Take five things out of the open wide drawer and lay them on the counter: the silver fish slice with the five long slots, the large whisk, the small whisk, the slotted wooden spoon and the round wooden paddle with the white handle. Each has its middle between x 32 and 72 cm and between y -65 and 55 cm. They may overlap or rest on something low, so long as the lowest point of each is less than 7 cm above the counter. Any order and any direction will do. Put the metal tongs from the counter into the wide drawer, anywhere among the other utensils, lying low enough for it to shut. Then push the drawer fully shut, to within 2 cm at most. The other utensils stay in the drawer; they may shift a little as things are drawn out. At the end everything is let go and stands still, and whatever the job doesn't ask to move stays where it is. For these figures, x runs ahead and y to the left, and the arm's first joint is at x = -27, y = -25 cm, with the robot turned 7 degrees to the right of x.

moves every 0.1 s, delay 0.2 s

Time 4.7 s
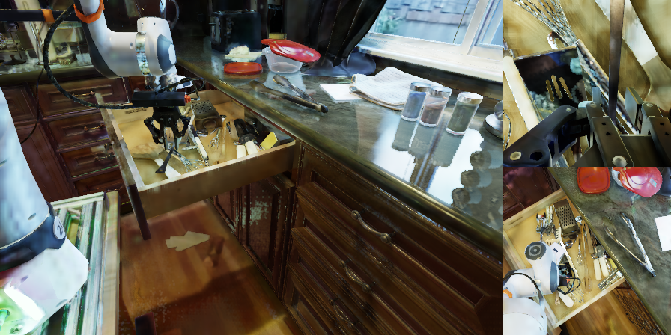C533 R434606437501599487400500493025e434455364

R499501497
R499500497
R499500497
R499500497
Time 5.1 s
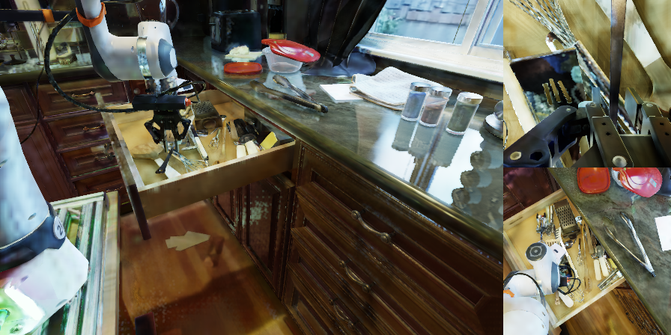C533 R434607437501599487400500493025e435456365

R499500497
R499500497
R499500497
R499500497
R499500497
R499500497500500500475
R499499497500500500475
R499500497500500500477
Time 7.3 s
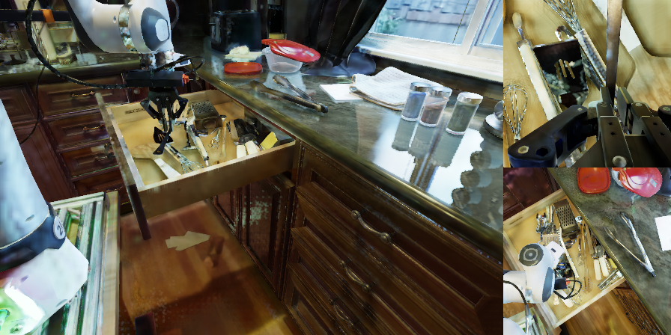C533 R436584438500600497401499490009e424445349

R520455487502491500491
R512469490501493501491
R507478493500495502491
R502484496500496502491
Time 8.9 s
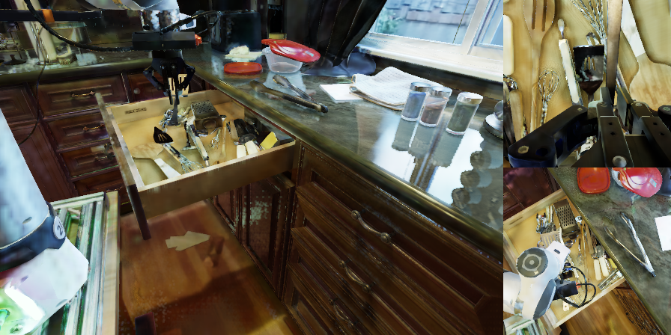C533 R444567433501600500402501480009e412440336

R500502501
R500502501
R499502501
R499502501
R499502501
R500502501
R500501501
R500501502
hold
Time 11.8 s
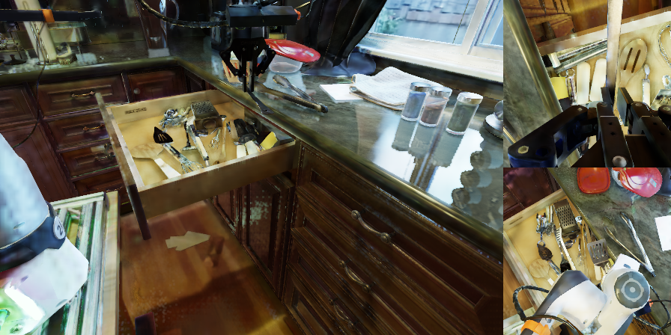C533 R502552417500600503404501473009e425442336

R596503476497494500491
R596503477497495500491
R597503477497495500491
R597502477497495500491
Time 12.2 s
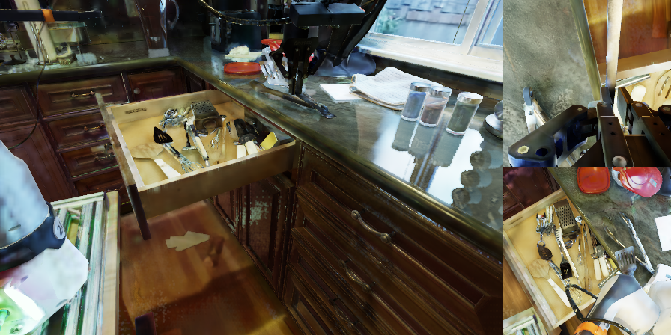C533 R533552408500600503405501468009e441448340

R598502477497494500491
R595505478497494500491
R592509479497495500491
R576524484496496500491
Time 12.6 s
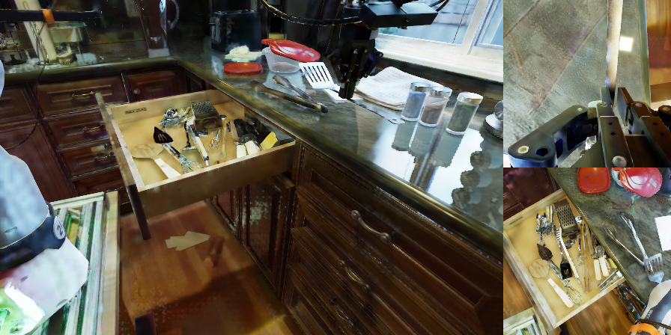C533 R557552401500600503407501464009e455456343

R562537488496497500491
R541545495496498500491
R525546499496498500491
R514536500497498499491
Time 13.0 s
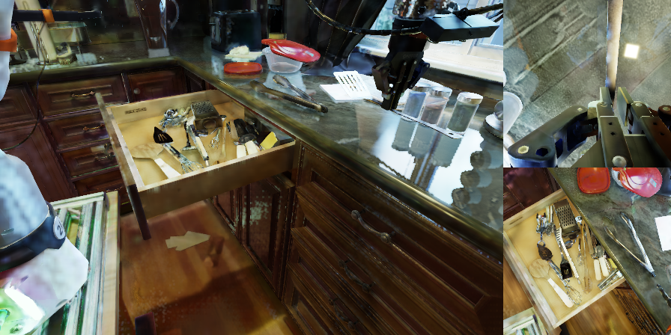C533 R576560396499600503407501462009e469468345

R510526501497498498491
R509514500497499497491
R508507500497499497491
R507502500498499496491
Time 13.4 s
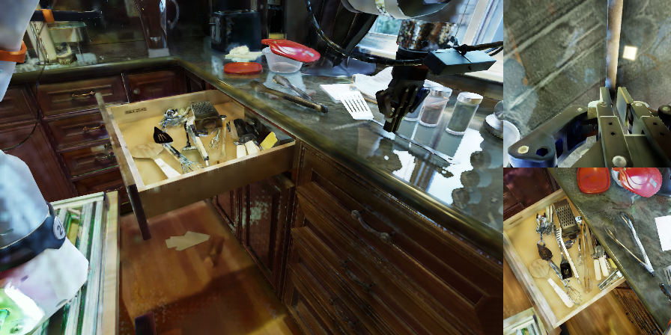C533 R578570396497600502408498462009e474475346

R506501500498499496491
R505501499498499497491
R504502499497499497491
R503502499498499498491
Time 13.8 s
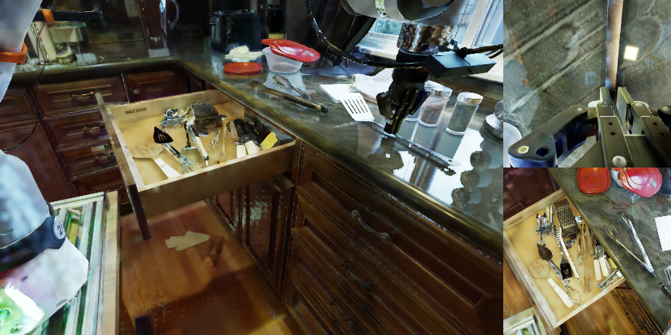C533 R579570396498600502408499462009e474475347

R502502501
R501502501
hold
hold
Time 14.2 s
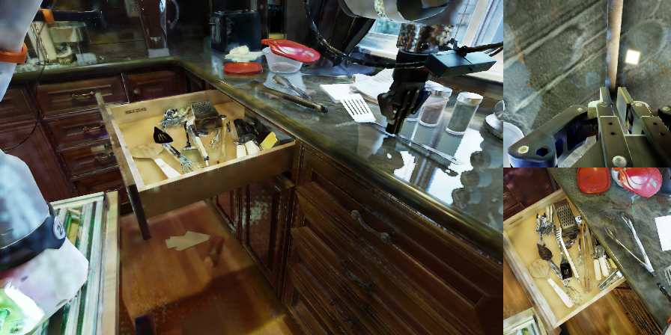C533 R579570397500600501408500460009e474475347

R500502499
R500502499
R500502499
R500502499
R500502499
R500502499
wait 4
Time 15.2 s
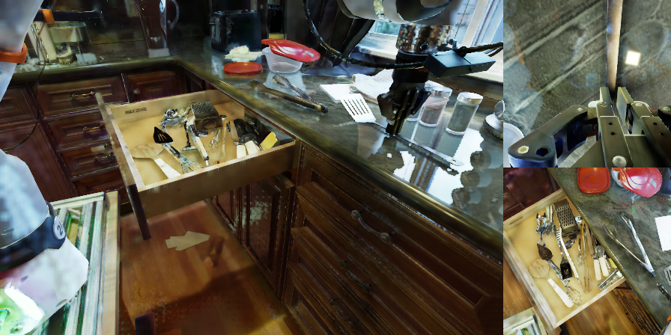C533 R579571396500600500408500461009e474476347

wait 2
R500499500500500500521
R500499500500500500521
R500498500500500500520
R500497501500500500511
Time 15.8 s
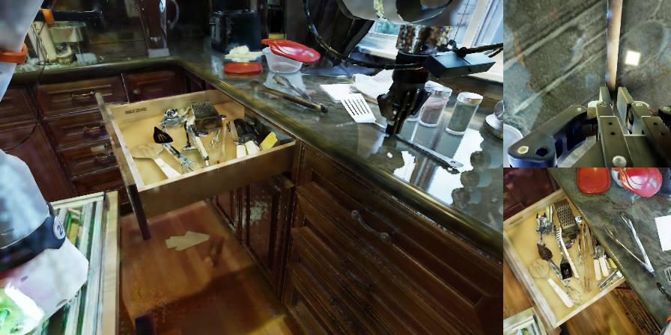C533 R579571396500600500408500461019e474476347

R500497501
R500496501
R499490501
R499483500
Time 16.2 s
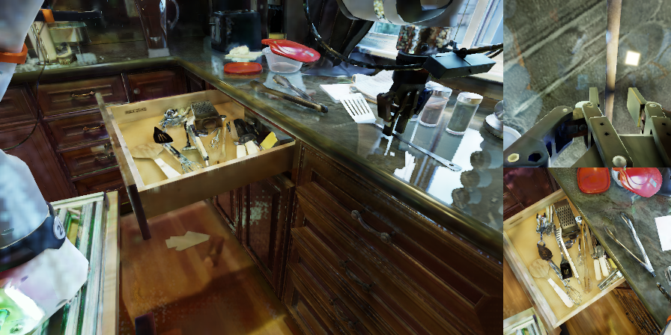C533 R580571396500600500408500461030e474476347

R497468500500499500500
R493455499
R472448503499497502500
R453446508499497502500
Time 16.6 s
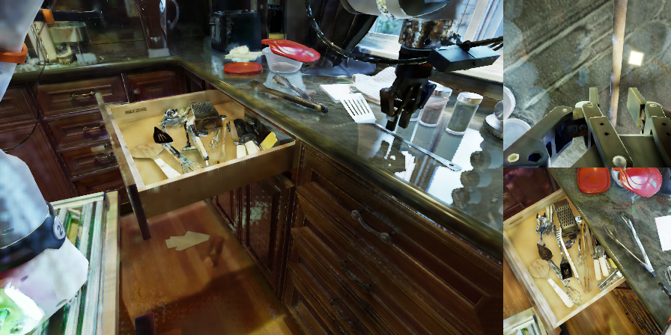C533 R581566397502600501408502461030e473474347

R427463515499496502500
R406481518499496503500
R391496518499496503500
R387504516499496501500
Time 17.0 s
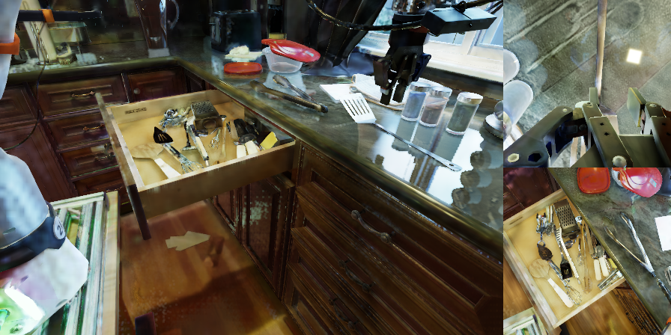C533 R570553403501600501409502458030e465465346

R385506513499496500500
R386505510499497500500
R387504509500497499500
R390503509500497499500
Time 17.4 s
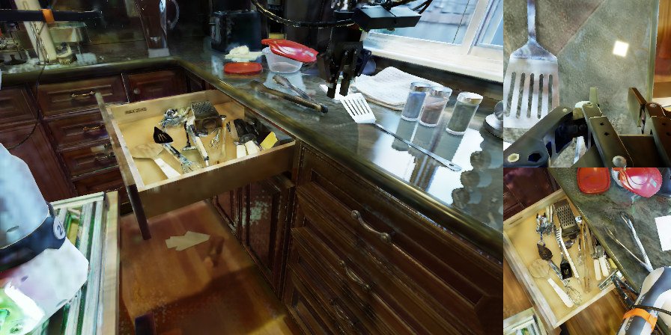C533 R540555413499600500411499454030e449453345

R391503510501497499500
R393503511501497499500
R394503512
R395503512502498499500
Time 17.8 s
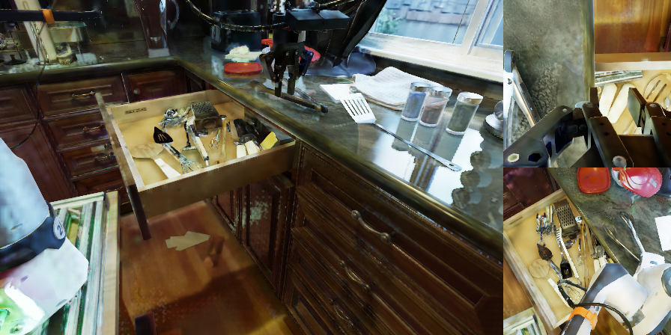C533 R506557421500600499413499450030e432445341

R397504512502498499500
R399505512502498500500
R402511512501498500500
R405518512501498500500
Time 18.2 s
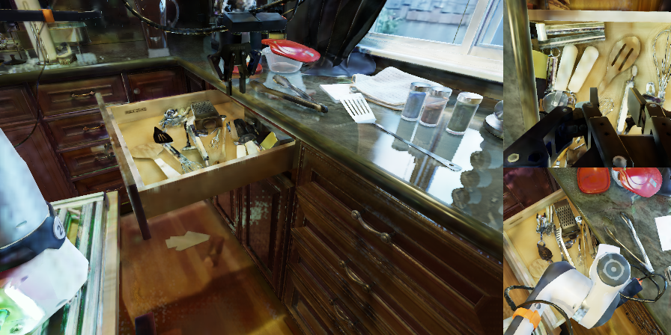C533 R475558428500600499415499447030e421441338

R413533511501498499500
R420545510501498500500
R436557507501498500500
R450565506
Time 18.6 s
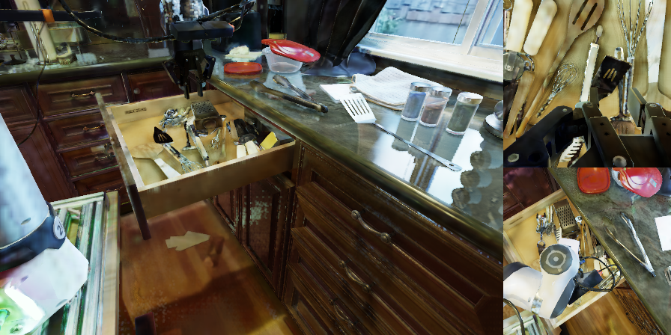C533 R451565434501600499417500444030e417441338

R467564504500498500500
R476561503
R484548502
R488537502
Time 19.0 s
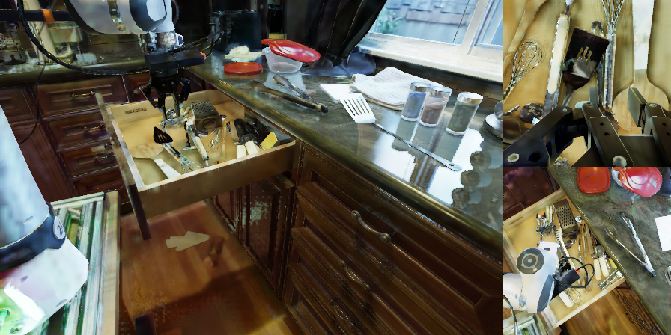C533 R438583436501600500418501443030e420443345

R493523501
R496513500
R499506500
R500502500
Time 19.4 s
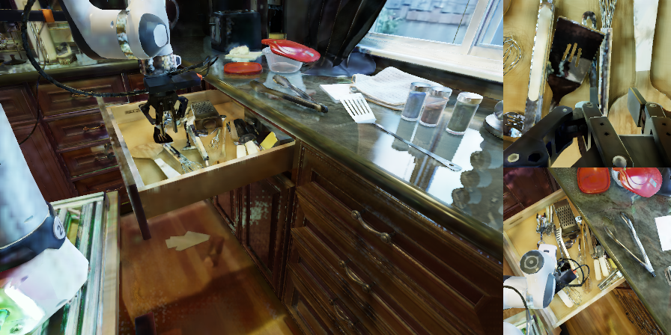C533 R435592436500600500418500443030e426446352

hold
hold
hold
hold
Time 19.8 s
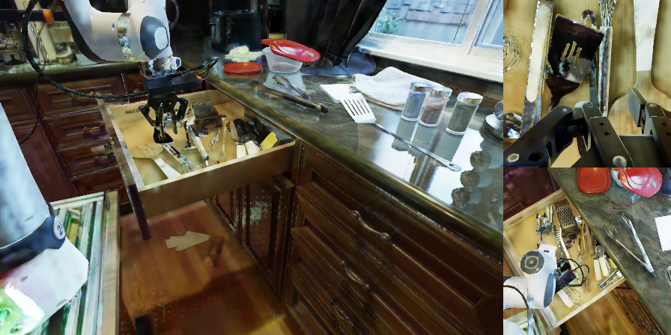C533 R435592436500600500418500443030e427447352

R500506500
R500511500
R499519501
R499525501
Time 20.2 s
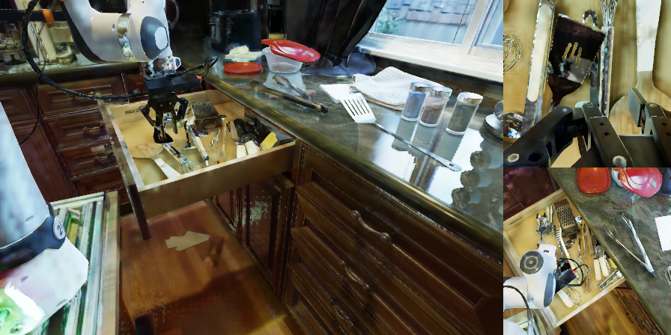C533 R435593436501600500418501442030e428447353

R499529502
R499531502
R499529503
R499527504
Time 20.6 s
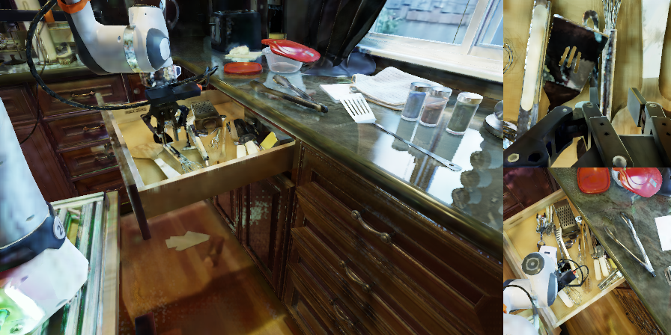C533 R435602436501600500418501442030e431451358

R499521504
R500515504
R500509503
R501505503
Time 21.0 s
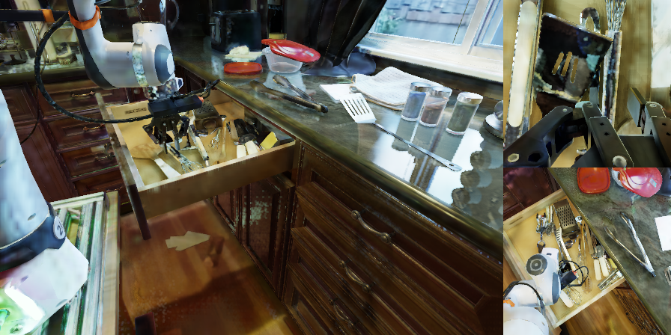C533 R434608436501600500418500442030e434454362

R501502502
R501501502
R501500502
R501500502
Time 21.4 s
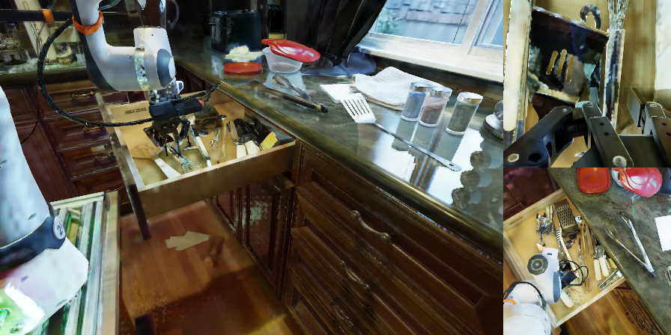C533 R434609436501600500418500442030e435455364

hold
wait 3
R500500500500499500470
R500500499500499500470
R500500499500499500473
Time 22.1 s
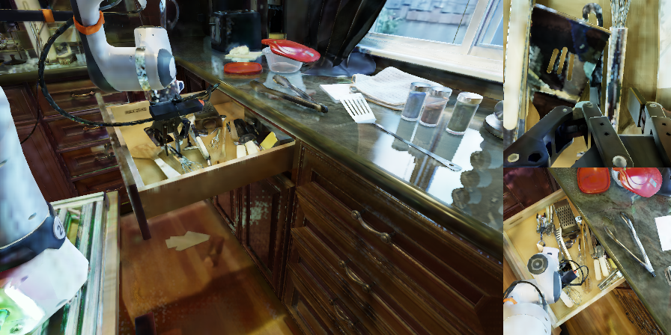C533 R435609437501600500418500442027e435455364

R500500499500499500483
R500499499500499500487
R500499499500499500487
R498496498500500500487
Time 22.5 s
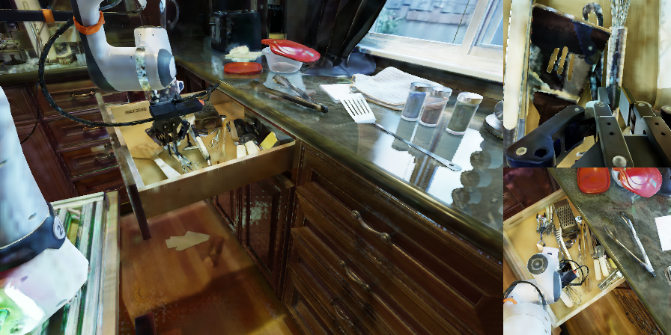C533 R435609437501600500418501442013e434455364

R496492496
R491481493
R486471489
R486451487
R489435484
R500421481498501499490
R508414479498502498490
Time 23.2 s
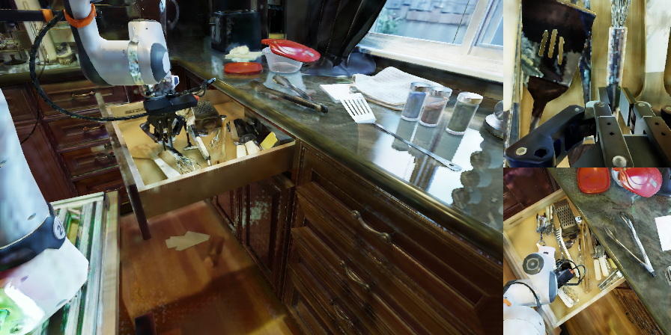C533 R430599438499600502418500443013e428450356

R518419475498502498490
R524427472
R523444472498501499490
R520459474
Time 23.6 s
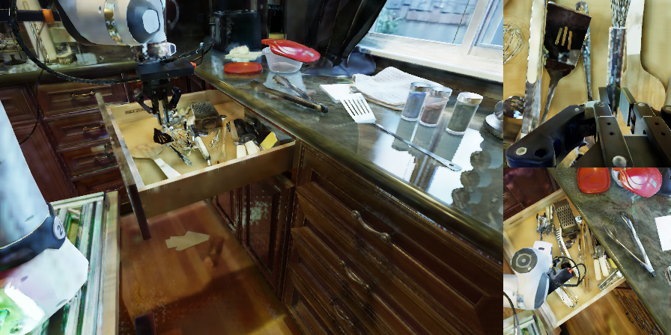C533 R434578437500600501417501445013e419443345

R513474478
R507484481
R501491485
R498494487
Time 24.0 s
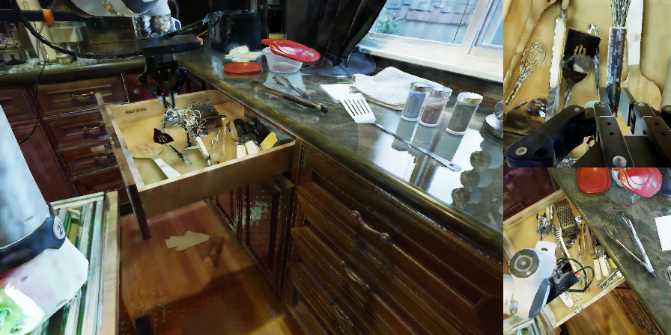C533 R440569434502600501416502446013e412440336

R497495488
R497495488
R497495488
R498495490
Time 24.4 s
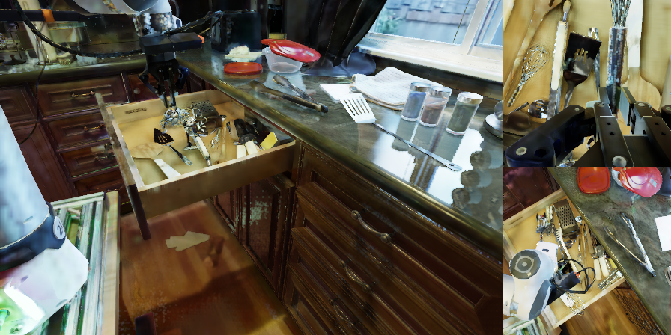C533 R440568433501600501416501446013e411440335

R499496493
R499498497
hold
hold
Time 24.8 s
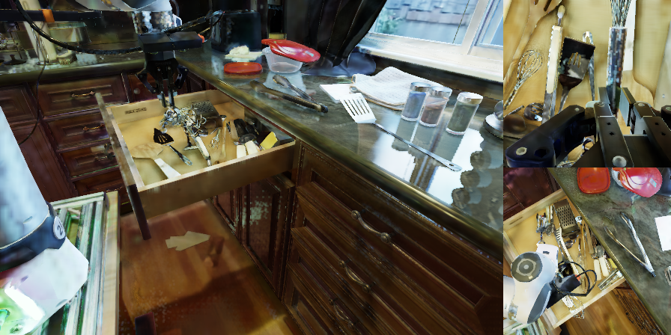C533 R440567430500600500416500445013e410440333

R499502501
R500501502
R500501502
R500501502
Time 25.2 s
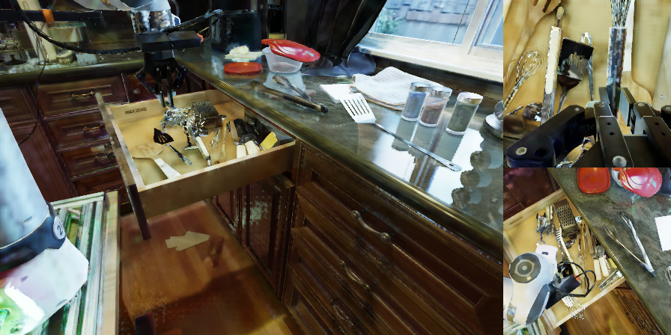C533 R440567430500600499416500445013e409440333

R500501502
R500501502
R500501502
R500501502
R500501502
R500501502
R500501502
R500501502
R500501502
R500500502
R500500502
R500500502
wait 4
R506498498
R512497496
R525493491501501500490
R536490486
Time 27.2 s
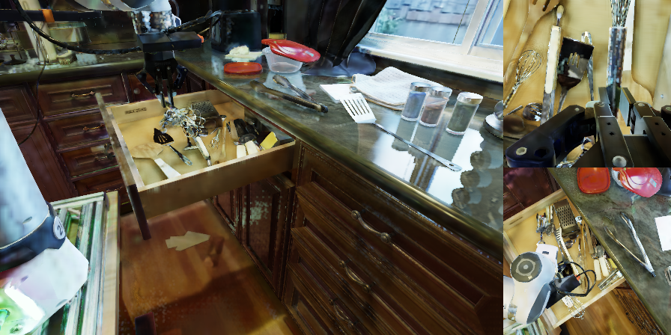C533 R440567430500600500416500446013e410440333

R551486479
R559481474500500500490
R568477468
R574474465499500500490
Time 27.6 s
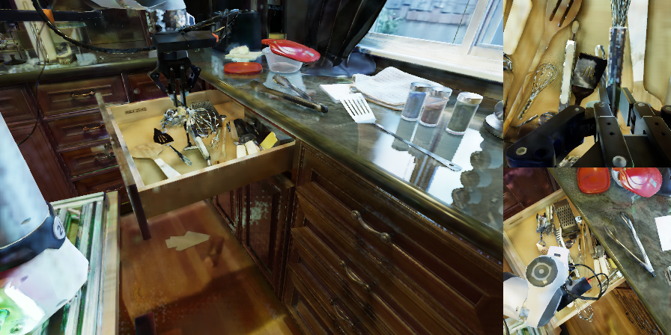C533 R454566427500600501415500447013e411440333

R579473463
R583474461498500499490
R585477460
R587481461
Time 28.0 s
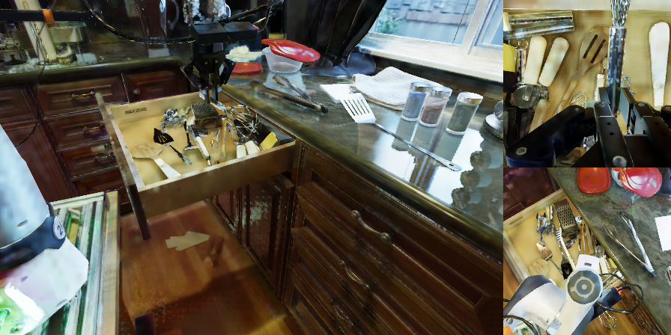C533 R478559418500600502414501449013e415440331

R588488463497499500490
R589493464497499501490
R591498465497499501490
R592500465497499501490
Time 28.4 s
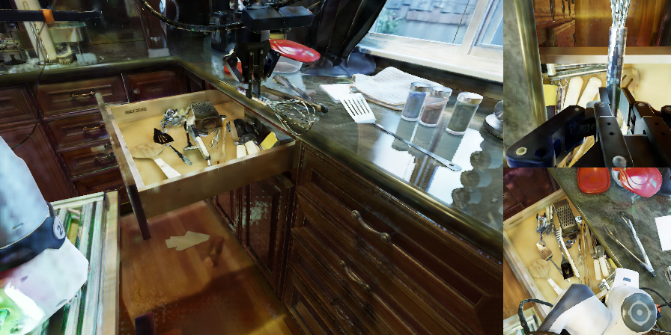C533 R505553406501600503413503451013e422441332

R593502466497499501490
R593502466496499501490
R593502467496499501490
R593501468496498501490
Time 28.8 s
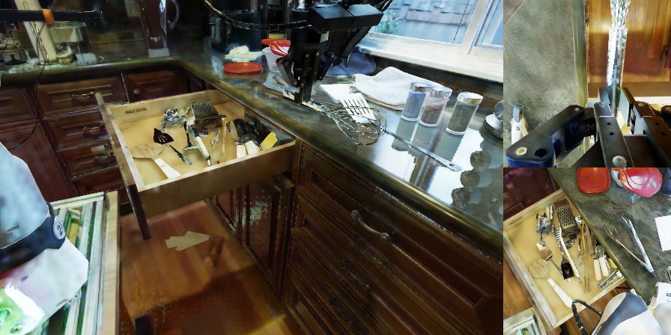C533 R532552395502600503412503452013e436444335

R591502469497498502490
R589504470497498502490
R576517475497499502490
R564529481497499501490
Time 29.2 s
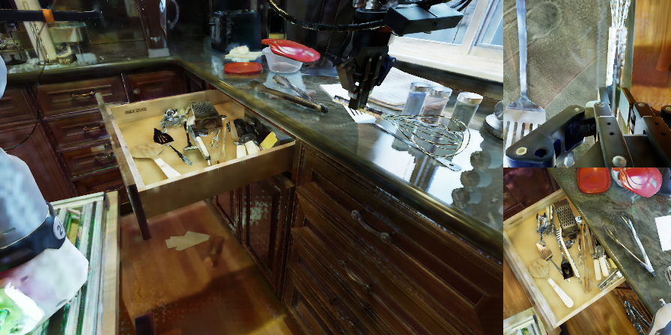C533 R559552385501600503412502453013e452452338

R542539490497498501490
R526542496497498501490
R514535500498498501490
R510525501
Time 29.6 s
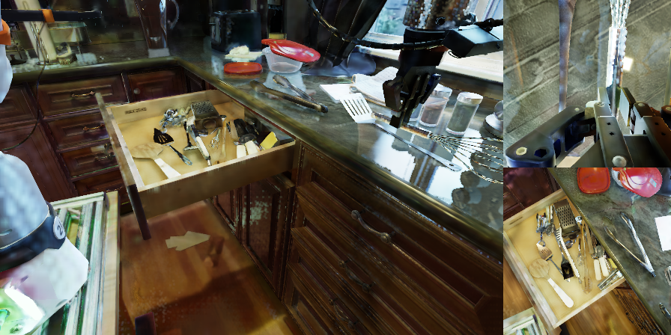C533 R573564380499600502412500453013e465462340

R507514501498498499490
R506506500499498498490
R505502500499498498490
R504501500499498498490
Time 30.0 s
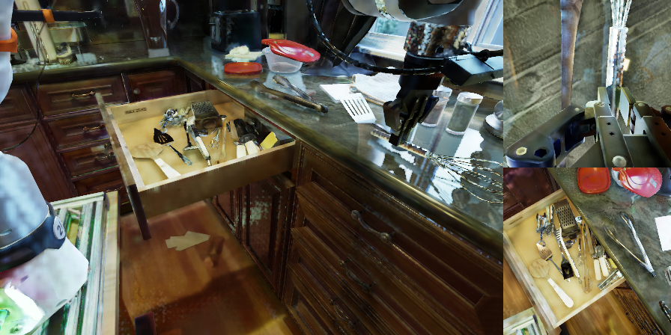C533 R575569380498600501412499453013e468466341

R503501499499498498490
R503501499498498498490
R503501499498498499490
R502502499
R502501499
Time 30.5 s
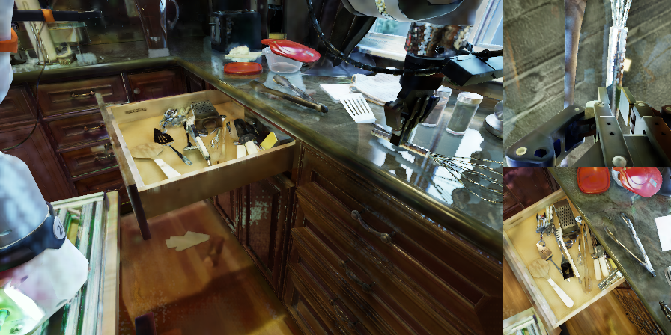C533 R575569380499600502412500453013e468466341

hold
hold
hold
hold
